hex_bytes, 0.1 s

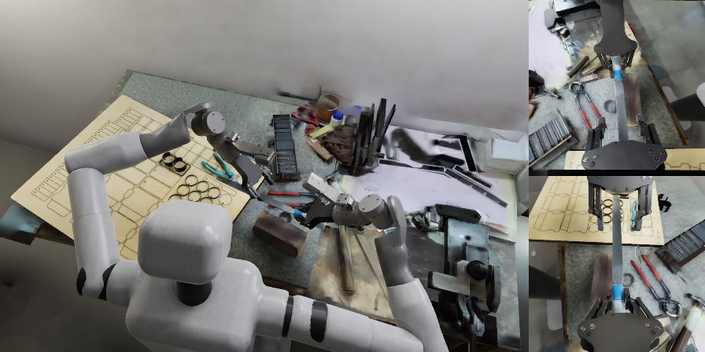R 103 1035 538, -66 67 34, 46 0 89, 19. L 4 994 595, 58 74 -32, -47 -1 -88, 55. Camera 1194, 0 84 54, 100 0 0

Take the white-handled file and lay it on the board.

7FD8037FF800800800FFF7F680780F8008008003C4
